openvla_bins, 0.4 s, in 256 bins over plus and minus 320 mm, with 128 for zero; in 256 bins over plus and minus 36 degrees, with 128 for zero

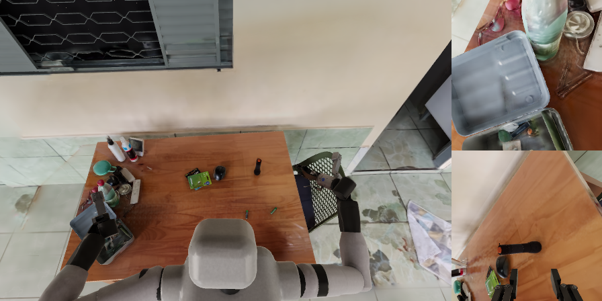R 355 94 1207, -47 -20 86, 57 67 47, 39. L -522 362 1130, -31 35 88, 86 -28 42, 9. Camera 1250, -2 -57 -82

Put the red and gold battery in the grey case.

128 128 128 128 128 128 146 127 131 126 128 128 121 0
